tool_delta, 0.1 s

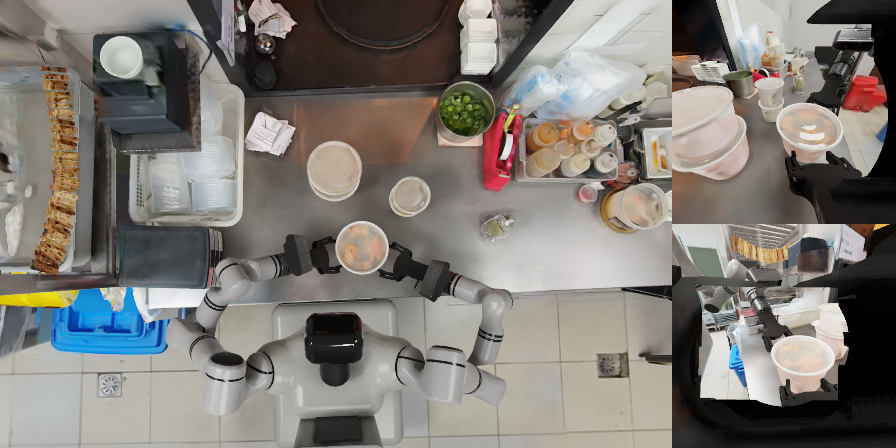R 140 1448 47, -79 51 33, 39 1 92, 62. L 11 1446 59, 76 63 17, 22 -1 -97, 62. Camera 1537, 1 100 10, 100 -1 0

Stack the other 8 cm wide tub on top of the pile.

R528502490501501499500 L525500483499502501500
